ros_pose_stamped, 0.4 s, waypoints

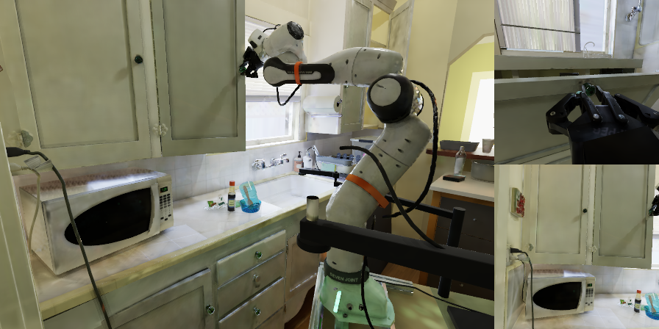R 482 -315 720, 80 -55 -25, -21 13 -97, 31. Camera 8 795 549, 37 -90 -21, -93 -38 0
pose: {position: {x: 0.4823, y: -0.3149, z: 0.7202}, orientation: {x: -0.372, y: 0.698, z: -0.542, w: 0.282}}
gripper: {position: 0.0310}

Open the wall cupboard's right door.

pose: {position: {x: 0.4279, y: -0.2409, z: 0.7230}, orientation: {x: -0.378, y: 0.686, z: -0.546, w: 0.298}}
gripper: {position: 0.0000}
